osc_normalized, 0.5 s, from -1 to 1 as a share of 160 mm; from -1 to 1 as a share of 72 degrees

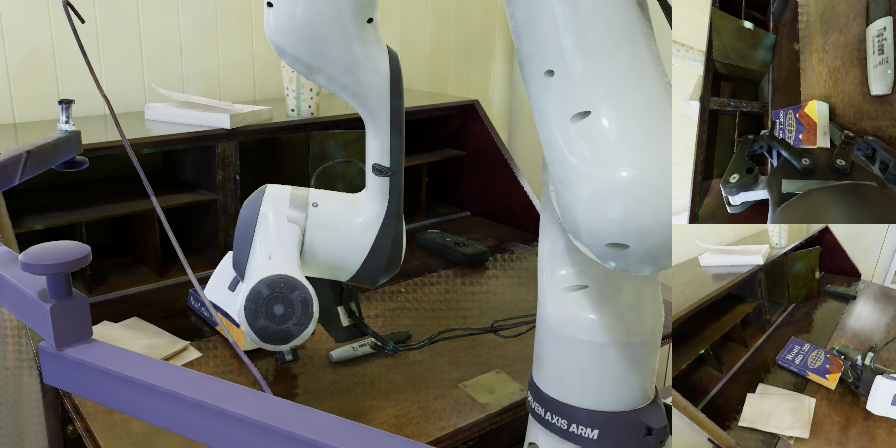R 469 92 29, 81 -41 -41, -46 0 -89, 88. Camera -390 557 468, 79 -53 -30, -55 -83 0

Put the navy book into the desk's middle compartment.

[0.277, -0.011, 0.108, 0.001, -0.056, 0.010, -0.99]
